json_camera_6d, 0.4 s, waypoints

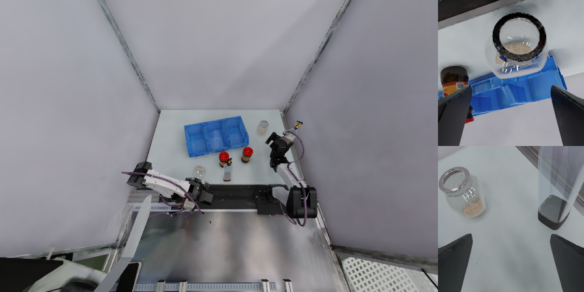R 394 -34 964, 44 -61 66, 86 50 -11, 88. L -129 218 870, -10 9 99, -96 -27 -8, 87. Camera 977, 0 -52 -86
{"right": {"position": [0.394, -0.034, 0.964], "rotation": [0.259, -0.618, -0.742, 0.860, 0.498, -0.115], "gripper": 0.088}, "left": {"position": [-0.129, 0.218, 0.870], "rotation": [-0.265, 0.958, -0.113, -0.959, -0.274, -0.076], "gripper": 0.087}}

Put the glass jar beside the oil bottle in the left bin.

{"right": {"position": [0.394, -0.034, 0.964], "rotation": [0.259, -0.618, -0.742, 0.860, 0.498, -0.114], "gripper": 0.088}, "left": {"position": [-0.142, 0.216, 0.876], "rotation": [-0.317, 0.944, -0.094, -0.936, -0.328, -0.127], "gripper": 0.087}}
